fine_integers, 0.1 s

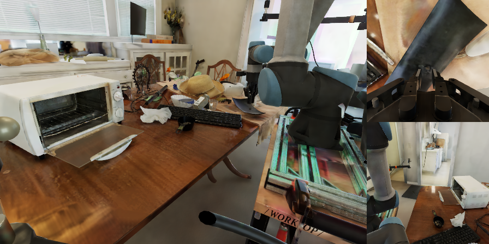R 185 -386 78, -8 1 -100, -57 -82 4, 21. Camera 287 674 374, 23 -88 -41, -96 -28 4
18509,-38614,7827,29826,-9391,-1334,2086

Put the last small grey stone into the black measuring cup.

18455,-38800,7767,29818,-9392,-1366,2086
